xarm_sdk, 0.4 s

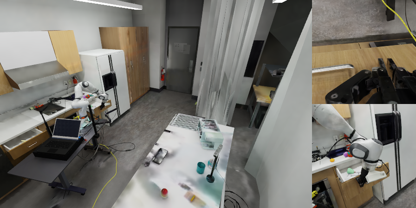R -36 -443 106, 42 18 -89, 14 96 26, 11. Camera -1600 1720 1543, 19 -86 -48, -98 -21 0
arm.set_servo_cartesian([-35.5, -442.5, 106.2, 163.8, 21.8, 165.5])
arm.set_gripper_position(103)

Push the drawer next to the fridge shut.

arm.set_servo_cartesian([8.3, -457.5, 102.6, 165.4, 22.1, 166.3])
arm.set_gripper_position(3)
